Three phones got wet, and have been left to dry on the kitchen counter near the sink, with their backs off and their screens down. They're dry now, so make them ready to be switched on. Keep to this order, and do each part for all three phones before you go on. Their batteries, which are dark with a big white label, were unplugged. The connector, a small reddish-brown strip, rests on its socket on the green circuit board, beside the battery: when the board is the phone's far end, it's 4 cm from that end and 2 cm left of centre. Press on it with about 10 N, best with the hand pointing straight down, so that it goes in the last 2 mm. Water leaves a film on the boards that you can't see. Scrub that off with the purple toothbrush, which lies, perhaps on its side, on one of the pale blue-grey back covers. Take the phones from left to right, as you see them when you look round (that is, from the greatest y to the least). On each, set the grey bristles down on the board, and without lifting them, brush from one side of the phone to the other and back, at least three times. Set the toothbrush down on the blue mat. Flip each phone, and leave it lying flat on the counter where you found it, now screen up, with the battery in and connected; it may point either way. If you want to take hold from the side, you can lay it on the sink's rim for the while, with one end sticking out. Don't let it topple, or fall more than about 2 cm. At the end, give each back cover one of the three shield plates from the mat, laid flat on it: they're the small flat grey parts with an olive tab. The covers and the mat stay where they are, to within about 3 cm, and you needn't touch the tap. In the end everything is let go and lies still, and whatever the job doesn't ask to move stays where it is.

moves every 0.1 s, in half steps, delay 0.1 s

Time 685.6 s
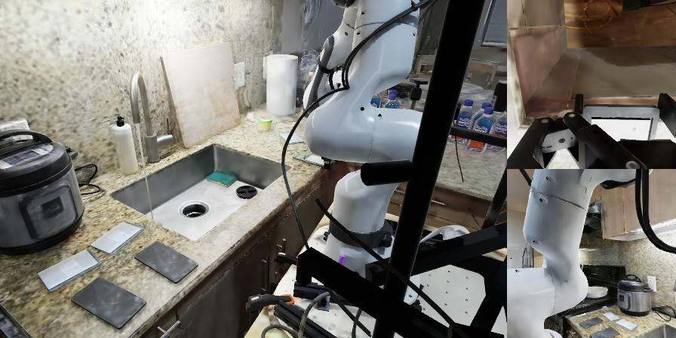C527 R572641528500600499440499420074e566492448

R499504513
R499504513
R500504511
R499504508
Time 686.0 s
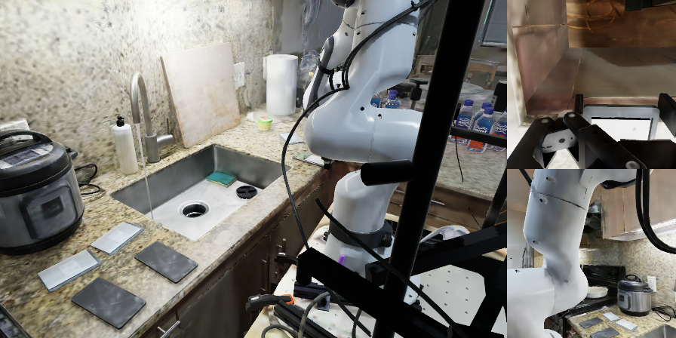C527 R572641528501600499441500419074e566492448

R499502508
R501502507
R499502506
R500500504
